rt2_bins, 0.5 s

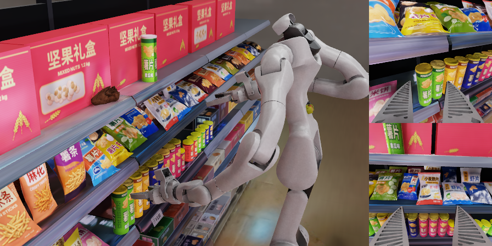R 363 -261 164, 94 -1 -34, 0 -100 3, 119. L 493 248 -101, 85 -38 -37, -41 -91 0, 81. Camera -270 1664 785, 35 -87 -34, -93 -38 0

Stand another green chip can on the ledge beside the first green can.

0 128 128 128 128 128 128 3 142 136 95 128 128 128 79
